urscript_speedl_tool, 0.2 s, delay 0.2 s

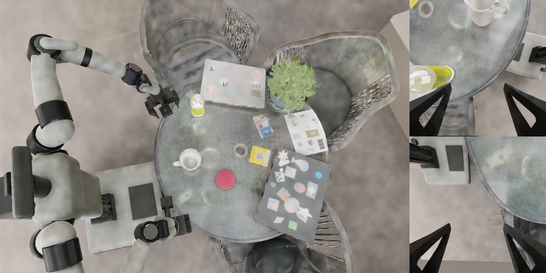R -118 1238 -32, -2 100 -1, 98 2 20, 89. L -155 1241 437, 27 90 -34, -89 9 -46, 89. Camera 1404, 0 97 25, 100 0 0

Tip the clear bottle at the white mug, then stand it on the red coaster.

speedl(in_tool([0.000, 0.000, 0.000, 0.00, 0.00, 0.00]), a=5) # right
rq_move(3) # right
speedl(in_tool([-0.113, -0.138, -0.039, 0.25, 0.66, -0.46]), a=5) # left
rq_move(3) # left
